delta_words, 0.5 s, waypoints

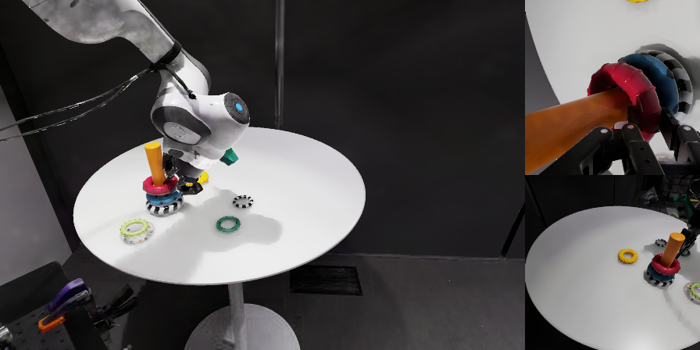R -250 433 706, -58 73 36, 60 68 -41, 27. Camera 518, -1 50 87, 100 1 0

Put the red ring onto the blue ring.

R right 2 down 7 away 1 tipaway 1 cw 2 tipright 1 open 15
